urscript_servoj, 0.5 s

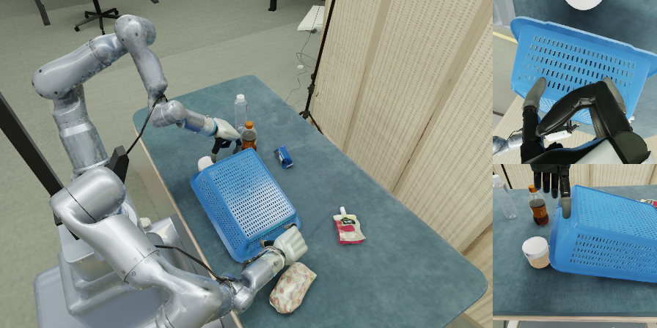R joints 17 -80 27 -76 -100 31 31, 408 -246 76, -7 91 -40, 100 7 -1, 79, tips -39 82 130, -50 149 140, -44 86 82, -52 85 64, -65 83 51. L joints -122 -75 -4 -99 -72 62 55, 386 52 173, -9 -44 -89, 95 24 -22, 79, tips 31 75 131, 51 144 143, 48 82 96, 54 78 73, 64 80 57. Camera 89 -647 946, 33 60 -73, 88 -48 0
servoj([0.3002, -1.4016, 0.4720, -1.3251, -1.7403, 0.5413, 0.5375]) # right
rq_move(60) # right
set_thumb([-0.039, 0.082, 0.130]) # right
set_index([-0.050, 0.149, 0.140]) # right
set_middle([-0.044, 0.086, 0.082]) # right
set_ring([-0.052, 0.085, 0.064]) # right
set_little([-0.065, 0.083, 0.051]) # right
servoj([-2.1307, -1.3107, -0.0722, -1.7220, -1.2596, 1.0778, 0.9649]) # left
rq_move(58) # left
set_thumb([0.031, 0.075, 0.131]) # left
set_index([0.051, 0.144, 0.143]) # left
set_middle([0.048, 0.082, 0.096]) # left
set_ring([0.054, 0.078, 0.073]) # left
set_little([0.064, 0.080, 0.057]) # left

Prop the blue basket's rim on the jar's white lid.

servoj([0.1880, -1.4896, 0.5686, -1.5788, -1.4238, 0.4801, 0.0173]) # right
rq_move(66) # right
set_index([-0.050, 0.150, 0.140]) # right
servoj([-2.0391, -1.2076, -0.0422, -2.0135, -1.0514, 1.0973, 0.7471]) # left
rq_move(65) # left
set_thumb([0.031, 0.075, 0.132]) # left
